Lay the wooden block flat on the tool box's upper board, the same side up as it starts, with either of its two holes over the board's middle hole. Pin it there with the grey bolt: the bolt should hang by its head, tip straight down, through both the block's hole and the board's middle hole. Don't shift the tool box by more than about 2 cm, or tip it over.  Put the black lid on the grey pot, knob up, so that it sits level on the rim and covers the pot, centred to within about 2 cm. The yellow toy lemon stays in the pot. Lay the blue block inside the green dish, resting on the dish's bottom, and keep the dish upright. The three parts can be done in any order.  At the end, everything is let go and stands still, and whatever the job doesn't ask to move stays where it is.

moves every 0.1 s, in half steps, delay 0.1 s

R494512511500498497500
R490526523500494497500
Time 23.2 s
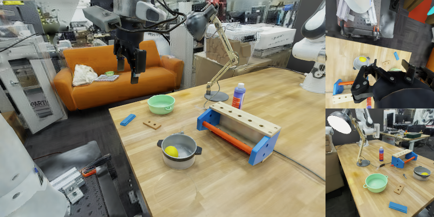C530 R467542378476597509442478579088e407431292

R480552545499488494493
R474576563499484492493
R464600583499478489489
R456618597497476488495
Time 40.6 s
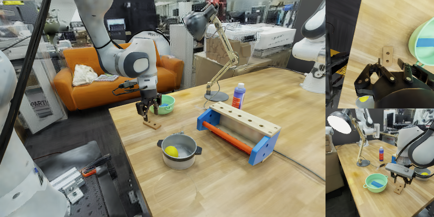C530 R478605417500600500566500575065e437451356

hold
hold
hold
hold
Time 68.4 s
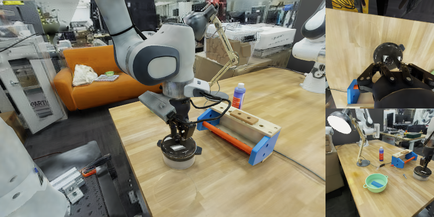C530 R506593363500600501446499584055e448437325

R505506504
R505502504
R505500504
R503498502
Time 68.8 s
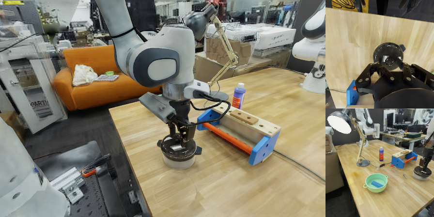C530 R506594363500600501446500584059e448438326

hold
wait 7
R499482502
R500466507
R500444536498508503495
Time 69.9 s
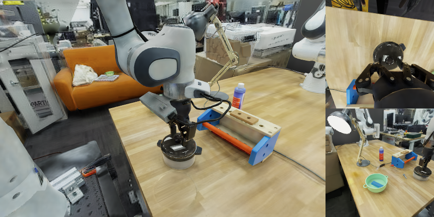C530 R507594364500600501446499584059e448437326

R500426566497516508495
R501420607494528511489
R502422635493536512492
R502470645492542514487
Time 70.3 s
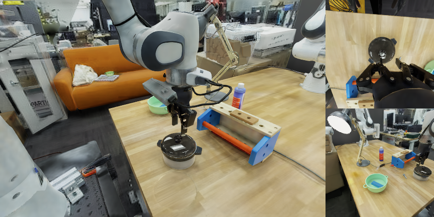C530 R508584376496600501455497589047e446437327

R504518642491544515492
R503578604489544517491
R507622566487542517500
R508630532488536516500
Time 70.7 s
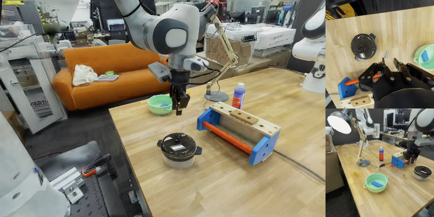C530 R507586394489599501473496596035e449442334

R509620515489530511500
R510586510492524507500
R513558510496518502500
R511530509497512500500
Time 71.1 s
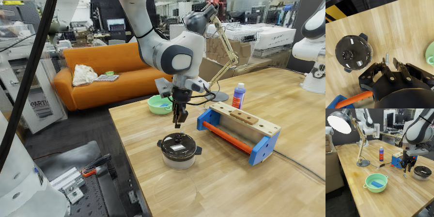C530 R507602395482598498484499599035e457451343

R511512506498510499500
R508504506500508497500
R505500504500506497500
R503502502498506499500
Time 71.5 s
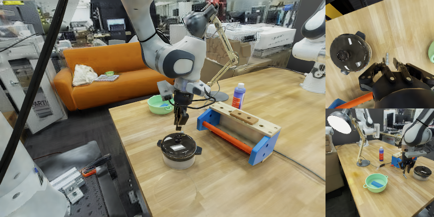C530 R508603396482598498486499599035e459453345

hold
hold
hold
hold
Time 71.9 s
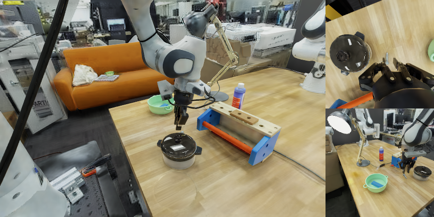C530 R508603396482598498489500599035e459453345

hold
hold
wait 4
R502508501
R503518502
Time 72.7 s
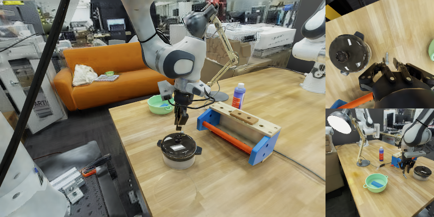C530 R508604396482598498489500599035e459453345

R502532504
R500544503
R499548502
R498546499
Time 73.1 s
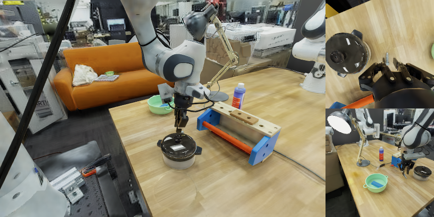C530 R508609396483598498488500599035e461456347

R498534499
R498522499
R500510500502500501494
R500502500503500500494
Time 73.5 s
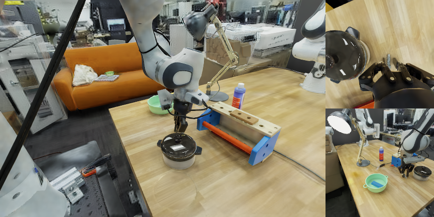C530 R507613396483598497488501599034e462458349

R500498500503500500489
R498498499502500501494
R497498498
R497498498
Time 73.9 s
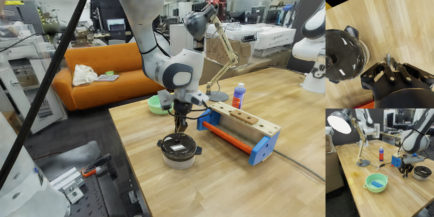C530 R508613396483599497488501599023e463459349

R497498498
R497498498
R496498499
R496498499
R496498499
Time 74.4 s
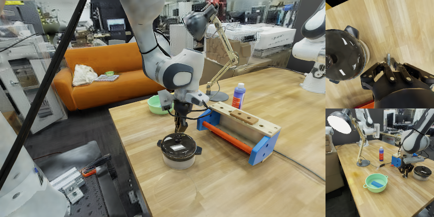C530 R508613396483599498489501599023e463459349

R496498499
R497498498500500500477
R497498498500500500477
R497498498500500500480
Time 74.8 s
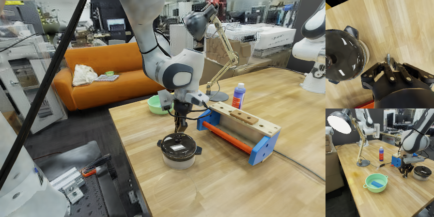C530 R508613396483598498489500599011e463459349

R497498498500500500489
R497498498500500500490
R497498498500500500490
R497498498500500500490
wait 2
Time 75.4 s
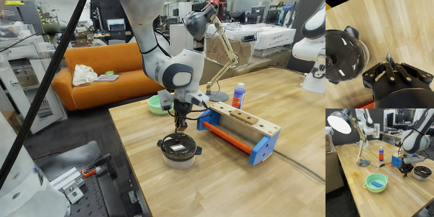C530 R507613396483598498489500599010e463459349

hold
hold
hold
R503498502
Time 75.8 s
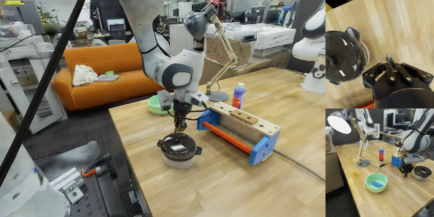C530 R507613395483598498489500599010e462458349

R503498502
R503498502
R503498502
R503498502
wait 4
R502484501
R502468501
R502432501500512500490
R500404497499526502490
R508370493498546503490
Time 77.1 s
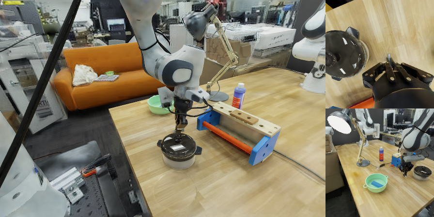C530 R509607397484599500492498600010e460454346

R516348492496560502490
R542348495496568502490
R562356498498574503490
R593392504496576505490
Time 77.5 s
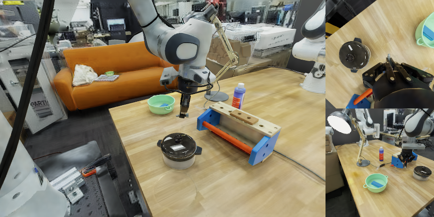C530 R515586398485599506522498597010e455446339

R619426509496576505490
R641466517495576506490
R654496523495576506490
R653520524494570505490
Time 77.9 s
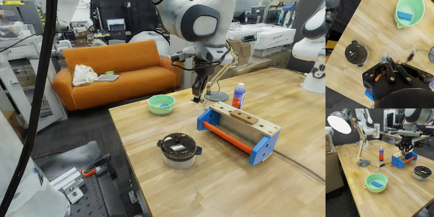C530 R533573399488598513557496582010e455446337

R646534527494564505490
R623542527492554507490
R604542525495546506490
R578540520495532506490
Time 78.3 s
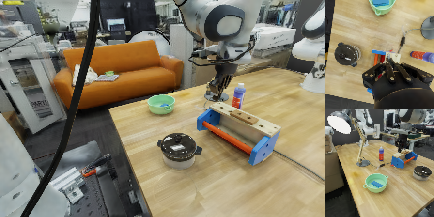C530 R551575401491598516578497563010e463453341

R559536515494520505490
R537532511494510505490
R524530508495506504490
R514526505496504505490
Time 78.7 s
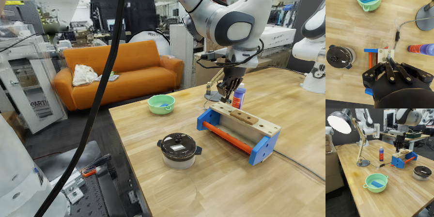C530 R557578403492598516581497558010e467459344

R509524502496504505490
R509520502496504505490
R507516500496504505490
R506514502496504505490
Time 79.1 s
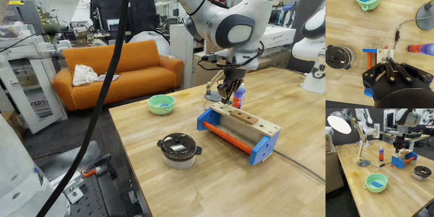C530 R557580403492598516582498558010e468460345

R506514502496504505490
R504514501496504505490
R507514500495504504490
R506512499
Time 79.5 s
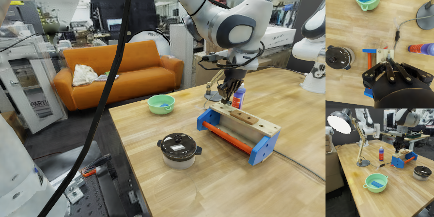C530 R558581403490598515582499557010e469461345

R506506499
hold
hold
R498496496
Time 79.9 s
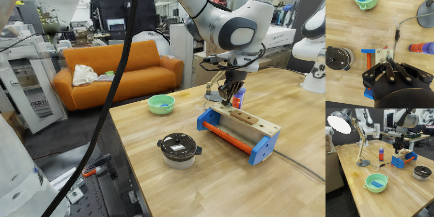C530 R559582403490598514583500556010e470463346

R497496498
R495498496
R495498496
R495498496
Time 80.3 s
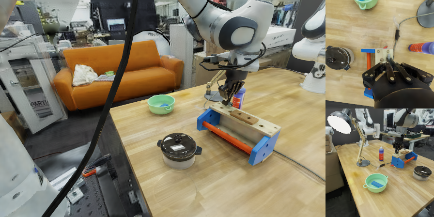C530 R559582403490599514583501556010e470463346

R496498499
R496498499
R497498498
R497498498
R497498498
R497498498
R497498498
R497498498
R497498498
hold
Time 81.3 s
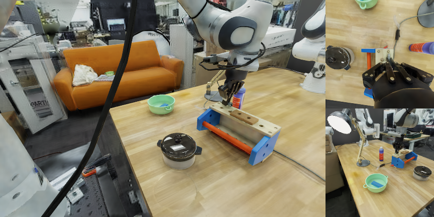C530 R558582403490599513583501556010e470463346

hold
hold
hold
hold
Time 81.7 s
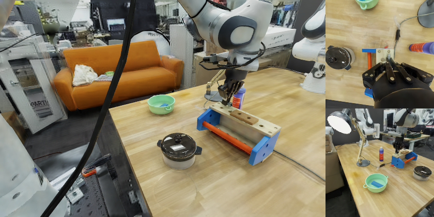C530 R558582403490599513583501556010e469462346

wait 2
R502504501
R502504501
R502506501
R502506501
R503506502
R503506502
R503506502
R503508502
R503508502
R505506504501500498525
R505506504501500498525
R506506505501500498524
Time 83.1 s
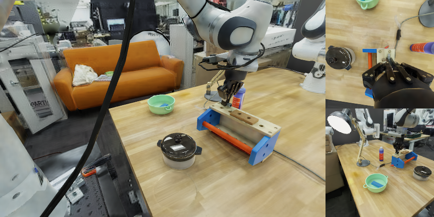C530 R558582402489599513583501556019e469462346

R505506504501500498516
R505506504501500498507
R505506504
R502504504
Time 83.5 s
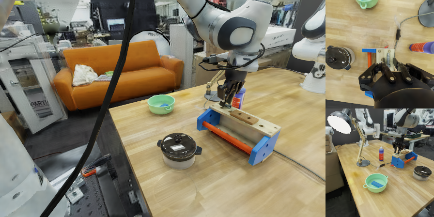C530 R558582403490599513583501556035e469462346

R502504504
hold
hold
hold
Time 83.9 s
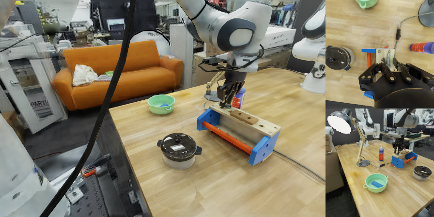C530 R558583403490599514583500556035e470463346

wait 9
R500484497
R501468496
R503456492513500510500
R502446484524498518500
R504442472540498531505
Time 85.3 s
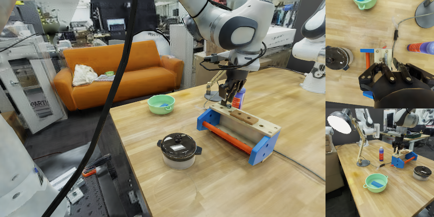C530 R560580404489598518583499556035e471463343

R506440462549498538505
R509446462552498537505
R510454465550498536500
R505476481542498530500
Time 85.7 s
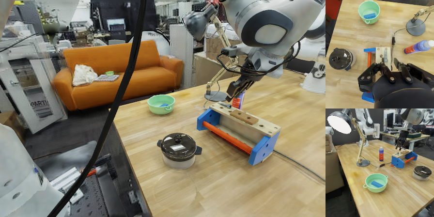C530 R563572397473586542583499555041e478464334

R500500497535498527500
R493514510524496521500
R489518514515496517500
R489512514507496510500
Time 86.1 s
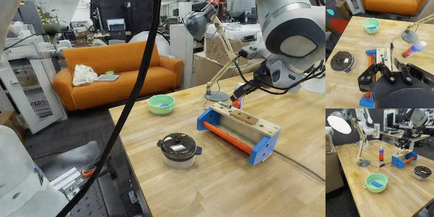C530 R564572396464575556583498555041e484467328

R491502511504498508500
R490496507501498506500
R490492503
R488494499
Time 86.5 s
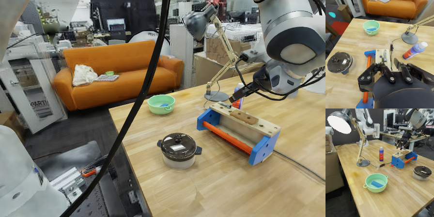C530 R563573397463574557583498556041e485470328

R492496497
R494500495
R495500496
R497502498
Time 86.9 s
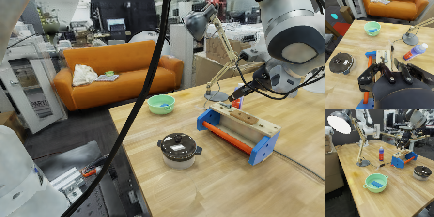C530 R563572397462573557582499557041e485470328

hold
hold
R496512502
R495520506
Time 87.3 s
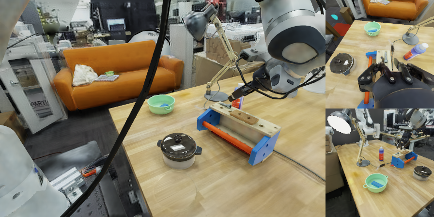C530 R562572397461573557583500556041e486470328

R493536510
R490546513
R492550514
R495550514
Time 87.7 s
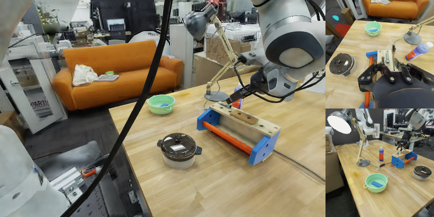C530 R560577398459572556582502557041e486472329

R499540512499502494500
R501530508500500493500
R504518508500500493496
R505510506503500492500
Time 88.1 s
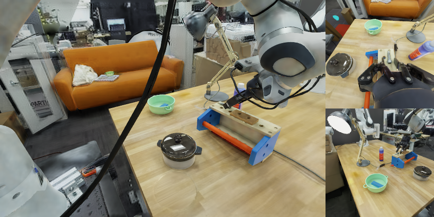C530 R559581399459572555582504557040e487473330

R506506505503500492491
R506506505502500491494
R506506505502502491500
R506506505503502492500
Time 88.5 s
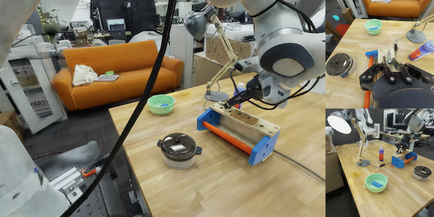C530 R560581399459573555582503556031e487474330

R502504504502500494500
hold
hold
hold
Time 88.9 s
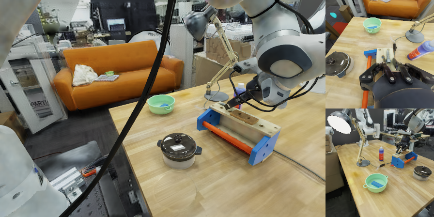C530 R560582399461573556582500557031e487474330

R498496499
R497496498
R497496498500500500469
R497496498500500500469
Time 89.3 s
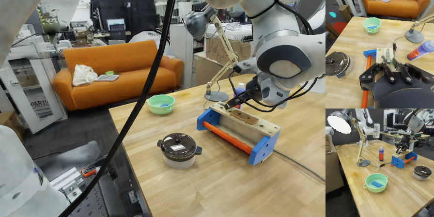C530 R560582399461573556583500556028e487473330

R498496499500500500472
R501498498500500500481
R501500498500500500482
R501500498500500500482
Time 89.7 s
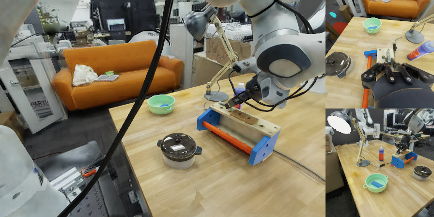C530 R560582399462573556583500556018e486472330

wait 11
R500482500
R500464500
R502446494491500495490
R501432486483500489490
R496442479460500477490
R492456474441502465490
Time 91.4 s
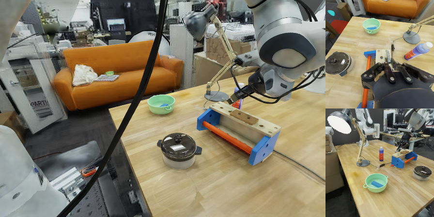C530 R562574398466578553582498557018e482467331

R490470477430502456490
R486476479427502454490
R487482475427502451490
R493486467428502449490
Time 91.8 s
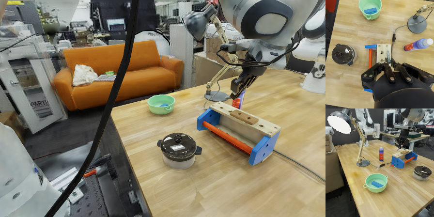C530 R563570395487597521582499558018e471458339

R498490460429502451490
R502490461429502451490
R506490462431502449490
R511488466430502446490
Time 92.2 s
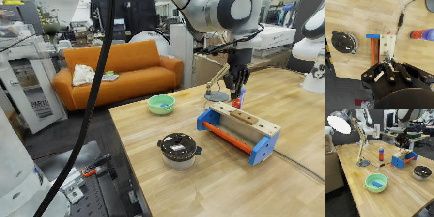C530 R562568390511598485581500558018e459455347

R514492473436502448490
R520496477439500451490
R522500481448500460490
R522500484454500465490
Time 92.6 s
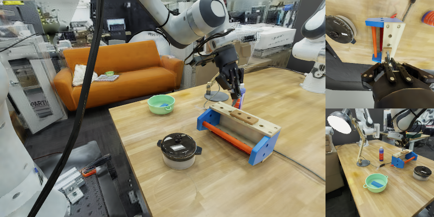C530 R561567385531585458581499558018e451457356

R522502484467502474490
R523504487476500482490
R523504493484500488490
R521502499490500490490
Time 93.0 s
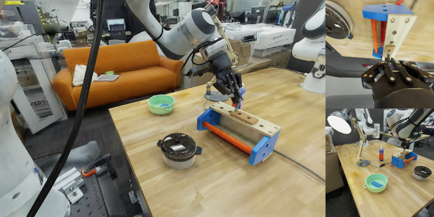C530 R562570382538577448581499558018e448461361

R518500506492500491490
R516498512493498492490
R515498514493498492490
R516496515493498492490
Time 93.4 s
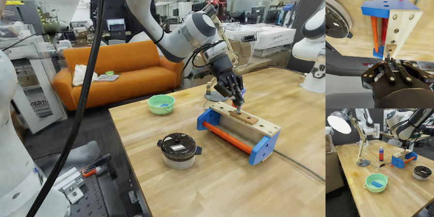C530 R562571381537576447582500557018e448462362

R516494515495498494490
R516494515495498494490
R515494517495498494490
R513496515495498494490
R509498512496500495490
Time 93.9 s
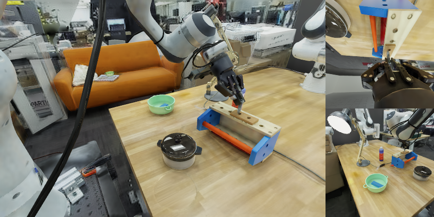C530 R564570382540575447581498558018e448462362

R504500505
hold
hold
R496498499
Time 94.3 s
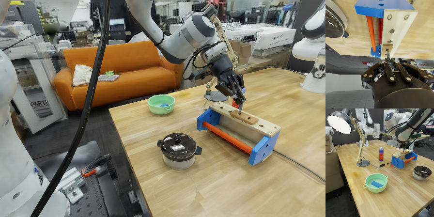C530 R565570383541573446581498558018e448464363

R496498499
hold
hold
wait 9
R498502496
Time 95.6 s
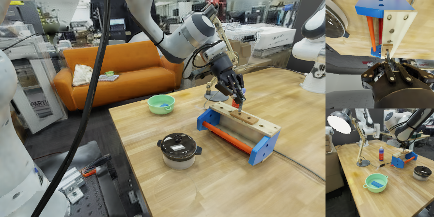C530 R565570383541574446581498558018e448464363

R498502496
hold
hold
hold
